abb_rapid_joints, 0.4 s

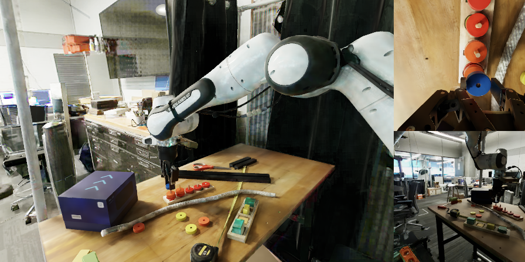R joints -4 39 10 -84 -6 122 -70, 715 46 71, 0 0 -100, -97 23 0, 36. Camera 93 461 471, 71 -65 -25, -68 -73 -5
MoveAbsJ [-4.4,39.3,10.1,-83.8,-6.3,121.7,-70.0], vmax, fine, tool0;
g_MoveTo 35.5;

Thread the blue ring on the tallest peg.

MoveAbsJ [-4.3,40.4,10.0,-84.0,-6.6,122.9,-69.7], vmax, fine, tool0;
g_MoveTo 0.4;
